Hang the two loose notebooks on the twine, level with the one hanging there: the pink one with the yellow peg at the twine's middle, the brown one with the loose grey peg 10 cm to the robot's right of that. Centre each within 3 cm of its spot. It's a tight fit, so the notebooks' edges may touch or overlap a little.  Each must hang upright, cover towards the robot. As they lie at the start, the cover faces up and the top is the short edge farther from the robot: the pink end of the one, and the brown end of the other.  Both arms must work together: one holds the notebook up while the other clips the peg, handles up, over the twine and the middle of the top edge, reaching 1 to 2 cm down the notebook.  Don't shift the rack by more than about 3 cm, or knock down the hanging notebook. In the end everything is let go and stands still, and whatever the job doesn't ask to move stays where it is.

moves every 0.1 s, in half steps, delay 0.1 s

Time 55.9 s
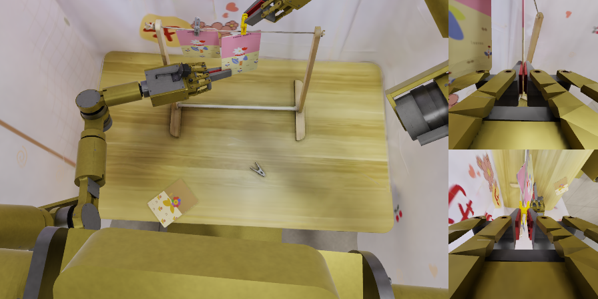C574 R514668366442582500502502400010e596622302 L502711357597507525526478406002e423694261

R500506500e506490501
Re510488501
R502504502
R500506500
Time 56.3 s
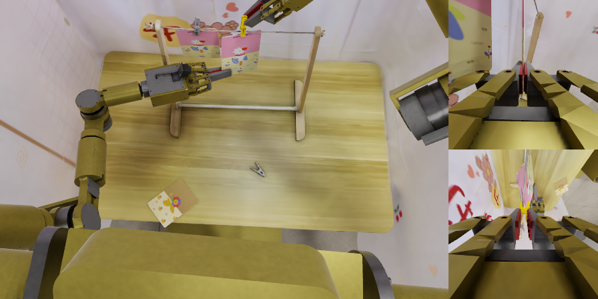C574 R514669366442582500502502400010e597621302 L502711357597507525526478406002e423694261

R500506500
R500504500
R500504500
R500504500e506490501
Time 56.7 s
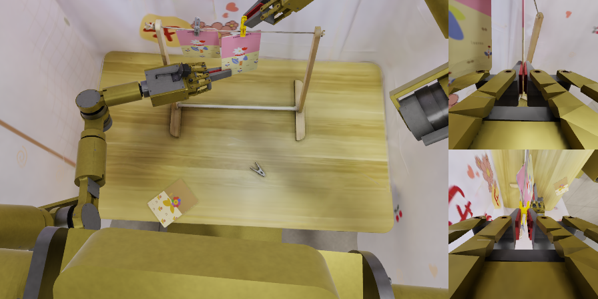C574 R514669366442582500502502400010e597621302 L502711357597507525526478406002e423694261

R500504500e508488501
R504504500
R502504500
R500504500
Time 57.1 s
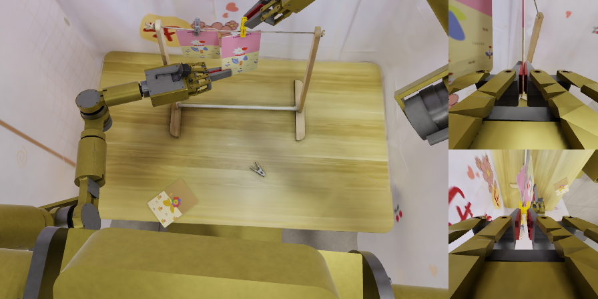C574 R514670366442582500502502400010e599621303 L502711357597507525526478406001e423694261

R500504500
R500504500
R500504500
R500504500e502490500
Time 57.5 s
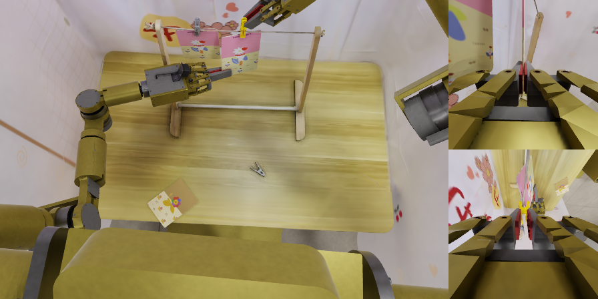C574 R514671366442581500502502400010e599621303 L502711357597507525526478406001e423694261

R500504500e504490502
R502504500
R500504500
R500504500
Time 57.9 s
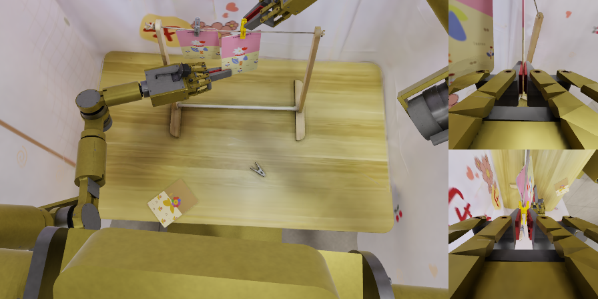C574 R514671366442582500502502400010e600620303 L502711357597507525526478406001e423694261

R500504500
R500506500
R500504500
R500504500
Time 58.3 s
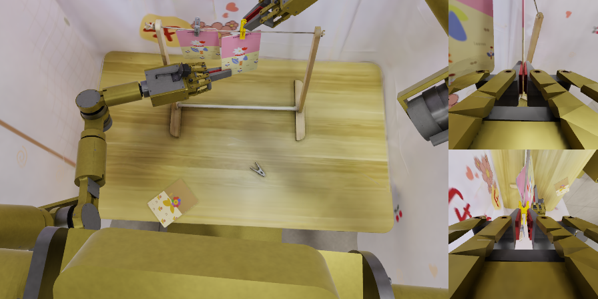C574 R514672366442581500502502400010e600620303 L502711357597507525526478406001e423694261

Re502490500
Re502490500
hold
hold
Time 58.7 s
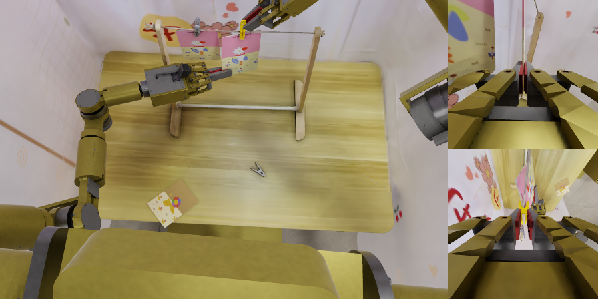C574 R514673366442582501502502400010e600620303 L502711357597507525526478406001e423694261

hold
hold
L500494502
L500488502
L500492502
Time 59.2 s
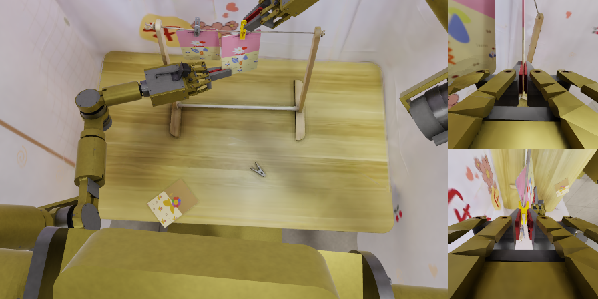C574 R514673366442582500502502400010e600620303 L502709357596507525526478406001e423694261

Le488504499
Le488504499
hold
hold
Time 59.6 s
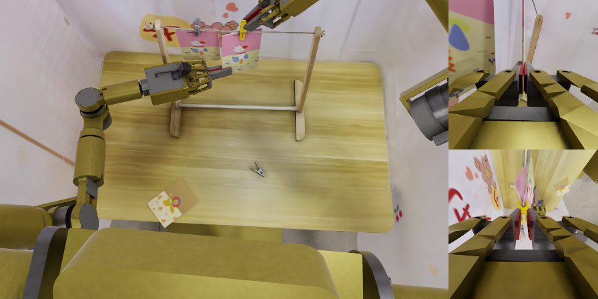C574 R514673366442582500502502400010e600620303 L503709357597507525526478406001e422694261

hold
R500500500500500500534
R500500500500500500534
R500500500500500500525
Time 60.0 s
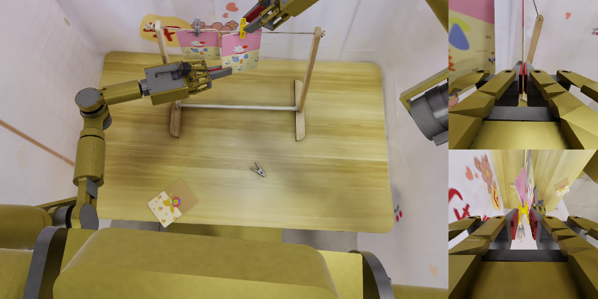C574 R513673366442582500502502400037e600620303 L503709357597507525526478406001e422694261

R500500500500500500506
hold
hold
hold
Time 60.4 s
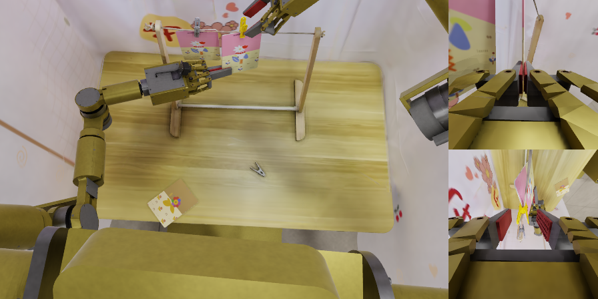C574 R513673366442582500502502400043e600620303 L503709357597507525526478406001e422694261

hold
hold
hold
hold
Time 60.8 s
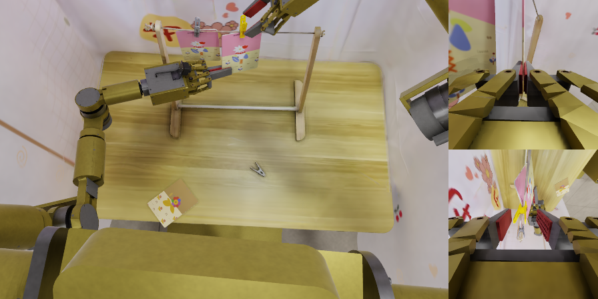C574 R513673366442582500502502400043e600620303 L503709357597507525526478406001e422694261

L500500500500500500523
L500500500500500500523
L500500500500500500519
L500500500500500500505
hold
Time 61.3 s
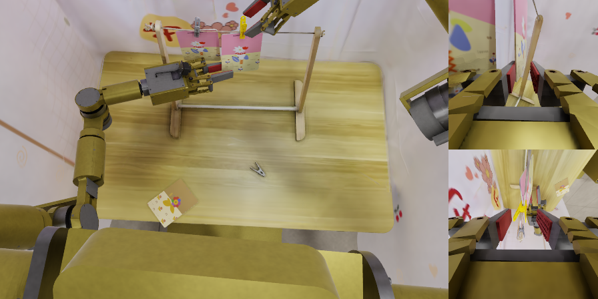C574 R513673366442582500502502400043e600620303 L503709357597507525526478406023e422694261

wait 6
R506492501
R512484501
R520470500
R528458499
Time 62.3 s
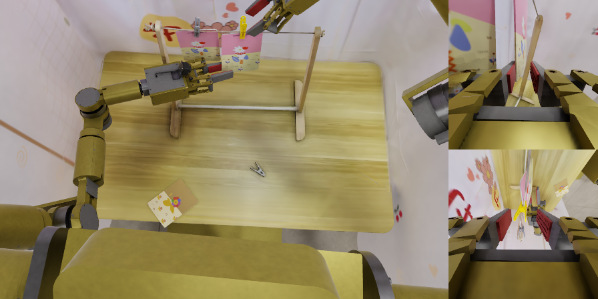C574 R516670366443582500502501400043e602618302 L503709357597507525526478406023e422694261

R533452487
R532452473
R531454467
R529456463
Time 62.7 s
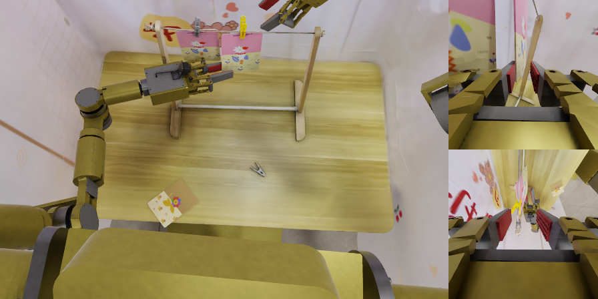C574 R523659360442582500502501400043e609616301 L503709357597507525526478406023e422694261

R519470472
R511482485
R505492493
hold
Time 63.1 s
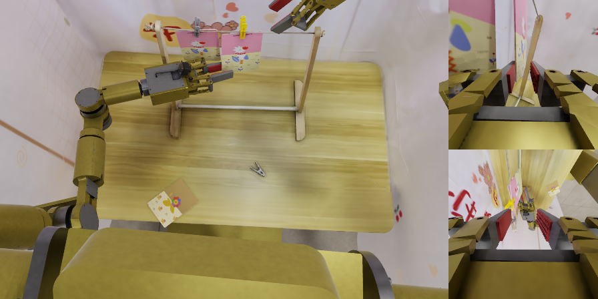C574 R526655356442582500502502400043e614616300 L503709357597507525526478406023e422694261

hold
hold
L499512494500500504500e499502494
L496544478502500516500e498508476
L490582461505500532500e495514452
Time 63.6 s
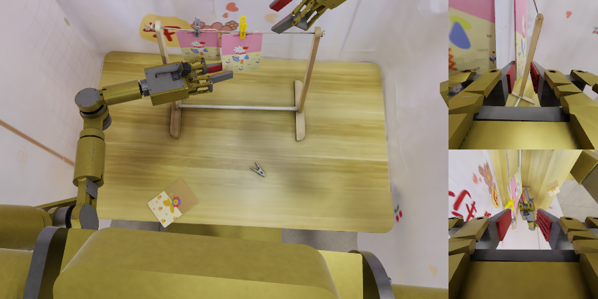C574 R526655356442582500502502400043e614616300 L502713356596511525527480406023e421695257

L478610444506498542500e493518432
L459626434509496549500e494518414
L441632427512498557500e493514404
L424620425512496559500e490508398
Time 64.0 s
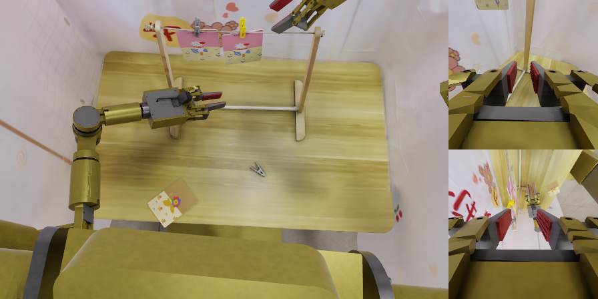C574 R526655356442582500502502400043e614616300 L494739342585544529533499406023e420698241

L411594432516496557500e490500395
L405572435515496555500e490494398
L404550447515496549500e491488408
L418526460514498539500e493486426
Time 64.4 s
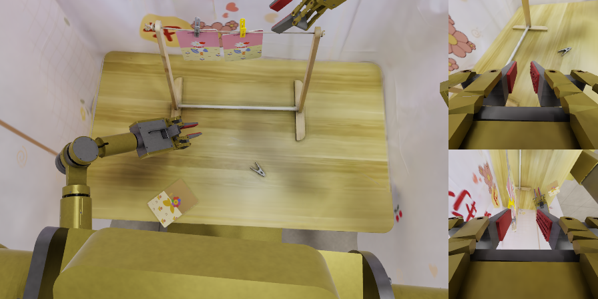C574 R526655356442582500502502400043e614616300 L473755330559571539532524408023e418697222

L435512470511496529500e494486442
L462504482506498518500e497492466
L487502491501500506500e499496490
hold
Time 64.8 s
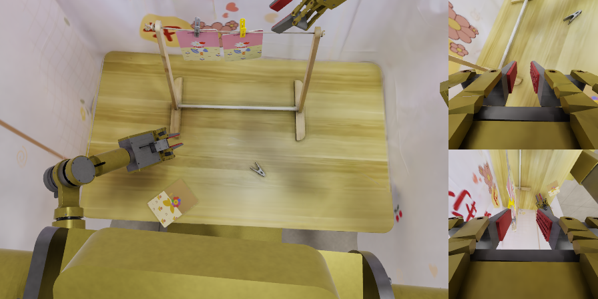C574 R526655356442582500502502400043e614616300 L464757326547577544529533410023e417695212

hold
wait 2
L498506496500500502500e502498496
L491520487499500508500e505494489
L481538472498500516500e508490479
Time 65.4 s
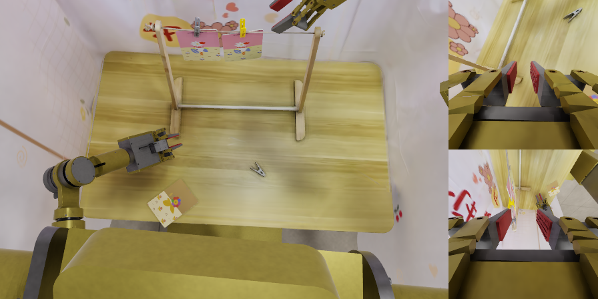C574 R526655356442582500502502400043e614616300 L463759324545578543527534410023e418694211

L472552461496500522500e511486471
L465560447495502529500e517482464
L458560440495504533500e518476460
L454556436495506535500e520472456
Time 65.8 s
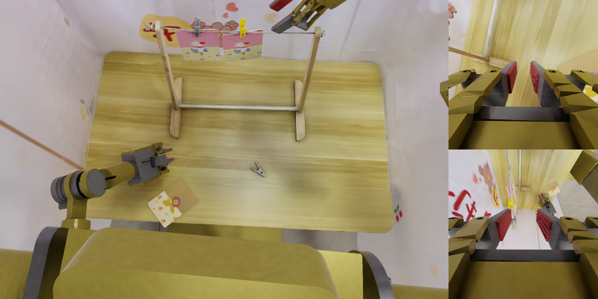C574 R526655356442582500502502400043e614616300 L454771314527587540518536409023e421690204

L449548435498508536500e522468454
L448538437500510538500e520466454
L454526440500512536500e520464458
L457514450501512534500e520466462
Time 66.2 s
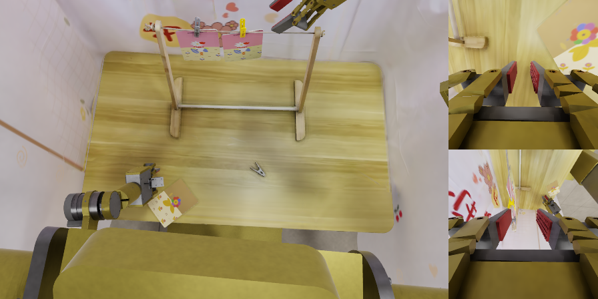C574 R526655356442582500502502400043e614616300 L443780301504592539500539408023e425684195

L464504457501514530500e519466466
L468498465501514526500e515470470
L477494474502510520500e512474477
L484494481501508514500e510480483
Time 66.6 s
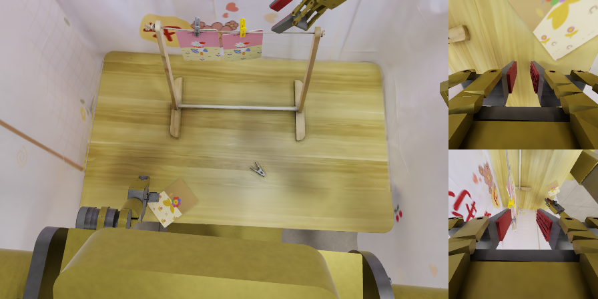C574 R526655356442582500502502400043e614616300 L436779294489591541483539409023e428678189

L491498489501504508500e505488491
L498500496e502496498
hold
hold
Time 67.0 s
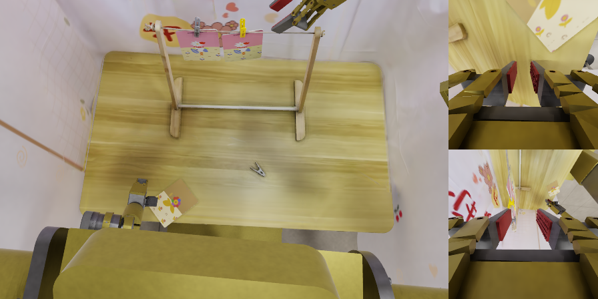C574 R526655356442582500502502400043e614616300 L434778293486590542480539410023e429676187

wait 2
L502510498500500500493
L502520496500502500493
L501528494500500500486e459528508
L501532494500500500492e451534511
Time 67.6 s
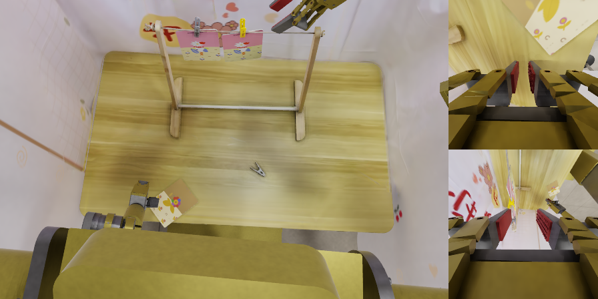C574 R526655356442582500502502400043e614616300 L435782292487590541482539410012e427677187

L500528500
L500524498
L500512498e475516509
Le477514506
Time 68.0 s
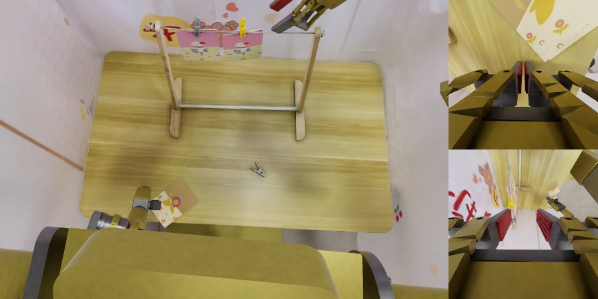C574 R526655356442582500502502400043e614616300 L435787291487590542481539410004e422681189

L500498504
hold
L500500500
L500502498
Le469516509
L500504496e459522512
